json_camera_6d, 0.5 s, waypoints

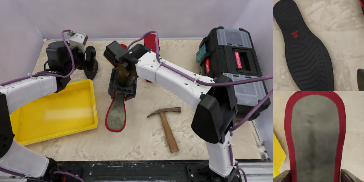R -71 22 637, -26 34 91, 96 19 20, 51. L -241 -157 717, 19 -60 78, 96 30 0, 89. Camera 694, 0 -49 -87
{"right": {"position": [-0.071, 0.022, 0.637], "rotation": [0.105, -0.921, 0.374, 0.961, 0.191, 0.202], "gripper": 0.051}, "left": {"position": [-0.241, -0.157, 0.717], "rotation": [0.230, -0.743, -0.628, 0.955, 0.296, 0.000], "gripper": 0.089}}

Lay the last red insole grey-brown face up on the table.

{"right": {"position": [-0.060, 0.043, 0.700], "rotation": [0.054, -0.982, 0.181, 0.998, 0.056, 0.004], "gripper": 0.011}, "left": {"position": [-0.253, -0.195, 0.772], "rotation": [0.068, -0.885, -0.461, 0.997, 0.073, 0.006], "gripper": 0.090}}
